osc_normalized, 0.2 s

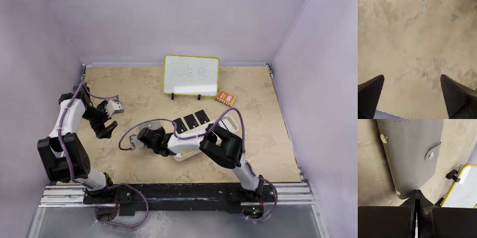R 302 97 33, 71 26 -65, 64 14 75, 0. L 273 329 115, 16 -38 -91, -89 -46 4, 88. Camera -159 13 957, 49 -1 -87, -1 -100 1

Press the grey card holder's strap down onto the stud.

[0.007, 0.003, 0.035, 0.032, 0.105, 0.028, 0.71, -0.049, 0.126, 0.023, 0.017, 0.005, 0.043, -1.00]
